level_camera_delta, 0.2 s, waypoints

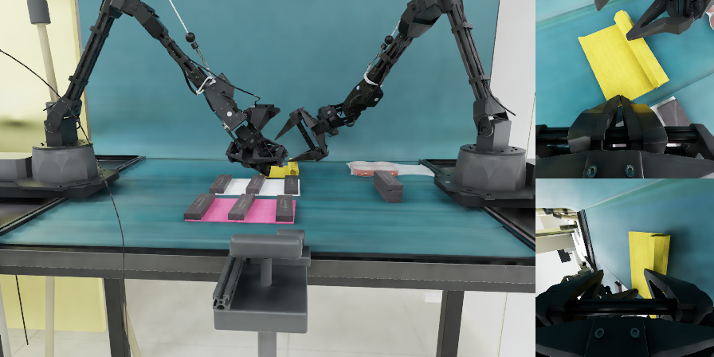R 47 203 1197, -84 52 14, 51 86 -9, 65. L -3 250 1112, 35 70 63, 88 -1 -47, 0. Camera 265, 0 23 97, 100 0 0

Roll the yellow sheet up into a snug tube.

R502505500499500498502 L495505502499498501501
